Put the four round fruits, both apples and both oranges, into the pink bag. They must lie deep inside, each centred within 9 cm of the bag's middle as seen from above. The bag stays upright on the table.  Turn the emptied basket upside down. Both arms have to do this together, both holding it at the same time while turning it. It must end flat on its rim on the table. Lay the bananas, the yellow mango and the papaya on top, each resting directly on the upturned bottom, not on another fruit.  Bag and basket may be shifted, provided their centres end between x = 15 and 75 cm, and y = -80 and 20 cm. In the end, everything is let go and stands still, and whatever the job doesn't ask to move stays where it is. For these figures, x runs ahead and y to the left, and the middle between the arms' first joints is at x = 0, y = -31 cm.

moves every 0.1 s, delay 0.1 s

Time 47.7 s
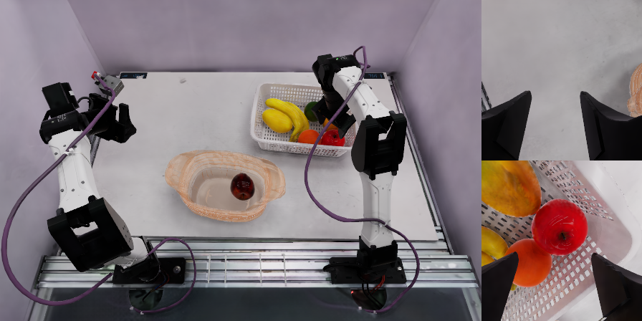C558 R569711408538592507559482421082 L415676391535557574591499458059

R506516504507499501500
R504510507508499502500
R502502506507499501500
R502501505506498501500
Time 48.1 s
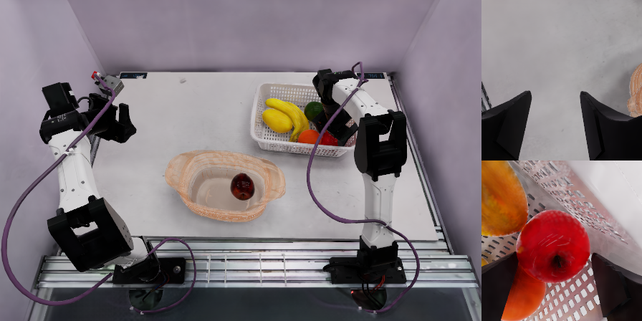C558 R570721407538592507558482420082 L415676391535557574591499458059

R502501502504498501500
R502501500503498501500
R502503498
R502505497
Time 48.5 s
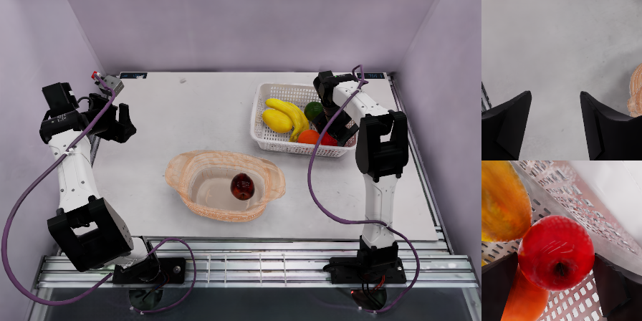C558 R571722408538592510558485420082 L415676391535557574591499458059

R502506496
R501500496
R500494497
R500491498
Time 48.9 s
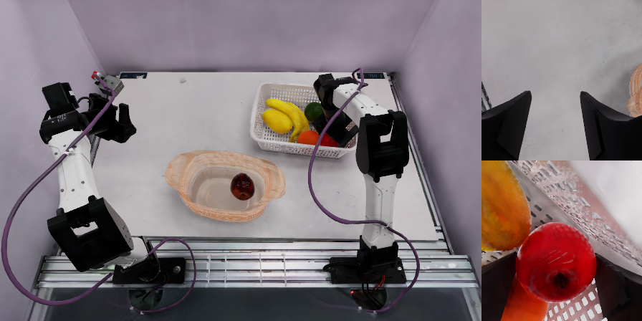C558 R571725408538592510559485420082 L415676391535557574591499458059

R500491498
R499492498
R499492499
R499491499
R499492499
R499492499
R500493499
R500497499
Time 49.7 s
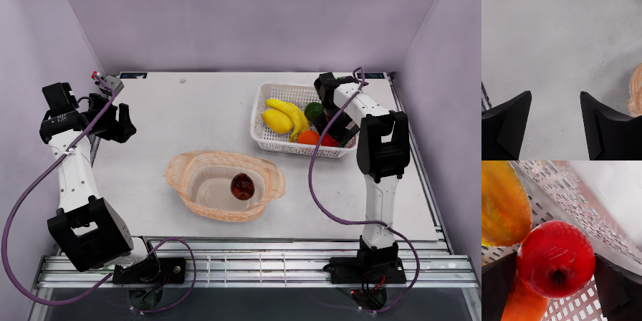C558 R571723408537592512559487420082 L415676391535557574591499458059

hold
R501503499
R501504499
R501504499
R501504499
R501503499
R501503499
R501503499
R501503499
R501503499
R501503499
R501503499
R501503499
R501503499
R501503499
R501502500
R501502500500501499468
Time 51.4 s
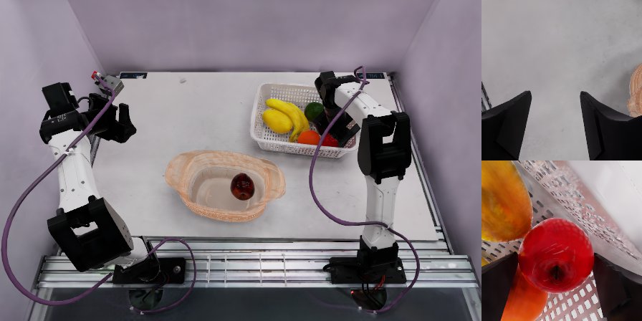C558 R571722408536592512559487421082 L415676391535557574591499458059

R501502500500501499468
R500502501500501499475
R500502501500500499476
R500501501500500499476
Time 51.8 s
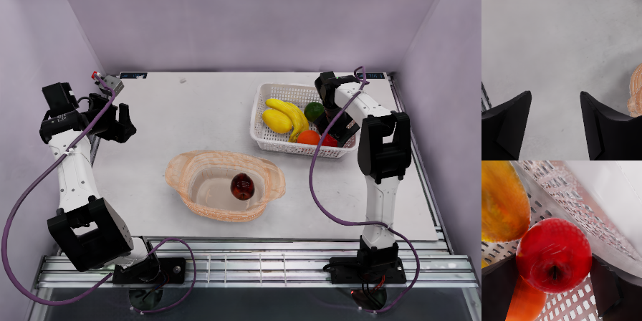C558 R571722407537592512559487421074 L415676391535557574591499458059

R500501501500500499476
R500495500
R501489499
R501478498
R501468496
R496451497502499500490
R493439496502497501490
R478431497504492503490
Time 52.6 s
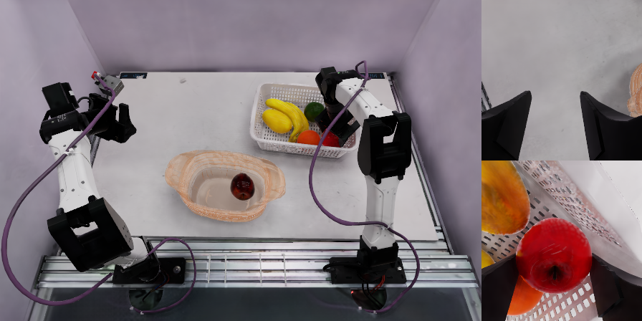C558 R571716407537592511559486421074 L415676391535557574591499458059

R465428496505486505490
R449435488505481506490
R439442480504479508490
R443453473503481509490
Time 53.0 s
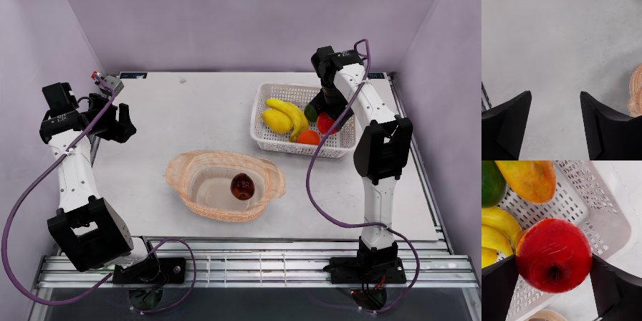C558 R562699409533592521567492427074 L415676391535557574591499458059

R450457471504484510490
R457458470505487510490
R470461477506491509490
R469462476506491509490
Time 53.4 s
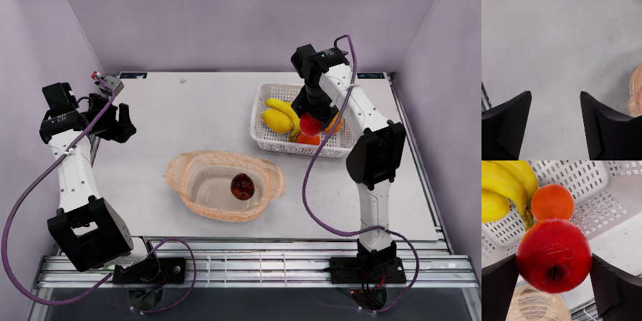C558 R548692403525593526578496437074 L415676391535557574591499458059

R466465475506491510490
R460465471506490510490
R467468475506492510490
R466468474505492510490
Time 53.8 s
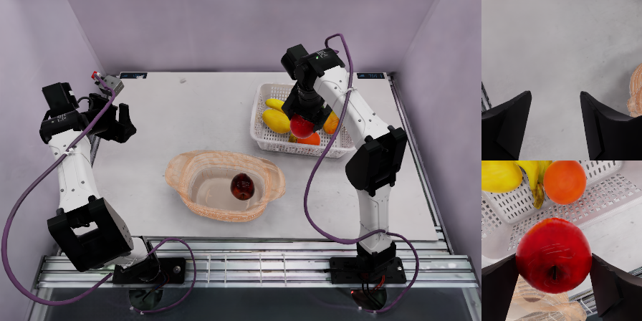C558 R539687398519593530583501444074 L415676391535557574591499458059

R466470473505493510490
R460469471505491511490
R466471475505493511490
R466469474505492511490
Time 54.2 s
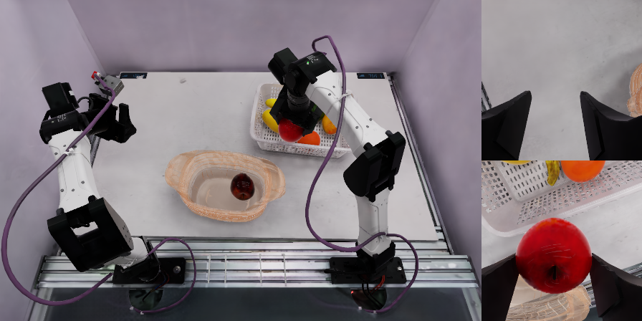C558 R529684392514593533587504451074 L415676391535557574591499458059

R466469474505493512490
R460469471505491512490
R465470474504492511490
R464472474504492511490
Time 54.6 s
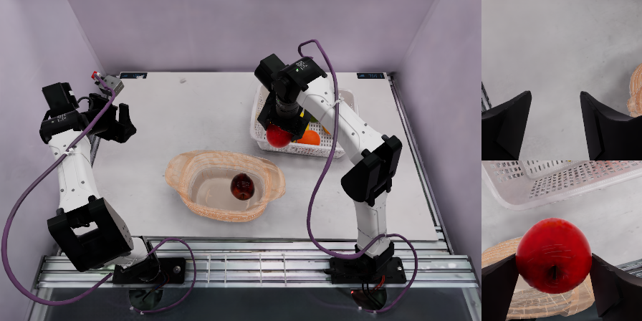C558 R520682386508594534590508458074 L415676391535557574591499458059

R465476473502492511490
R461482469501491510490
R467483473501492509490
R466487474500492508490
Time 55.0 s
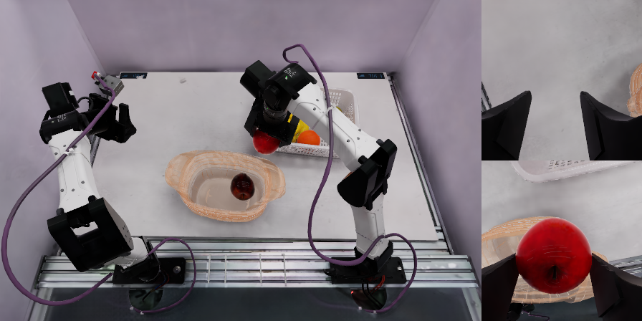C558 R511681379502594535593511465074 L415676391535557574591499458059

R466492475498492507490
R461498471497490507490
R467500475497492506490
R468505473495491504490
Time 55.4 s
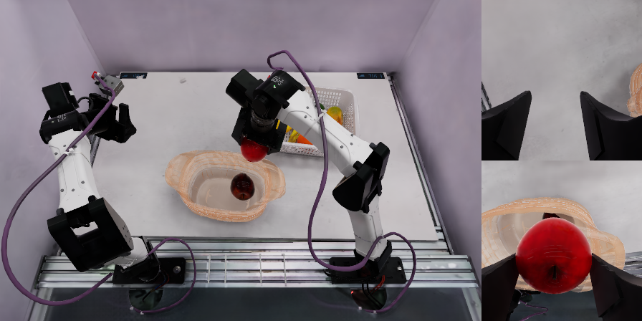C558 R502681373497594534595513473074 L415676391535557574591499458059

R468507474495491504490
R462511470495490503490
R468506474496491504490
R467505473496491505490
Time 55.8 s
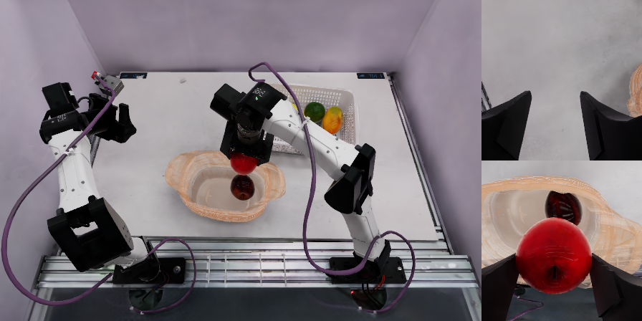C558 R495686366497596529598509481074 L415676391535557574591499458059

R468504474496491506490
R464508471496489506490
R462516468496487506490
R464522467496487505490
